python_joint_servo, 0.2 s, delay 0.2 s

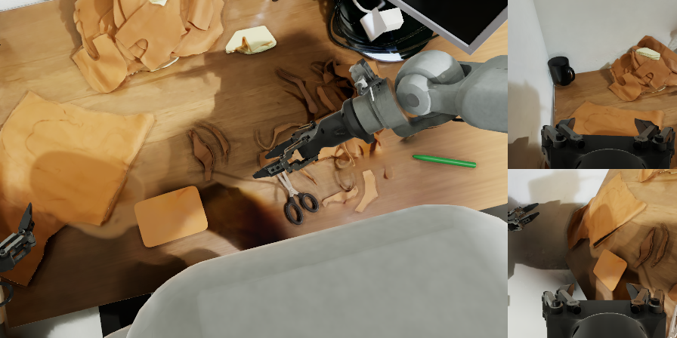R joints 22 19 -99 109 99 -22 -34, 277 -74 162, -10 86 -50, 48 -40 -78, 81. L joints 116 -69 -72 -135 -23 32 31, 304 347 228, 80 -18 -57, -24 -97 -3, 89. Camera 112 -15 1082, 17 -4 -98, -25 -97 0
right.servo_j([0.388, 0.335, -1.730, 1.897, 1.719, -0.384, -0.600])
right.gripper.move(0.081)
left.servo_j([2.016, -1.207, -1.264, -2.359, -0.402, 0.567, 0.537])
left.gripper.move(0.089)

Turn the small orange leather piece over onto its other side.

right.servo_j([0.345, 0.693, -1.632, 2.020, 2.276, -0.334, 0.122])
right.gripper.move(0.042)
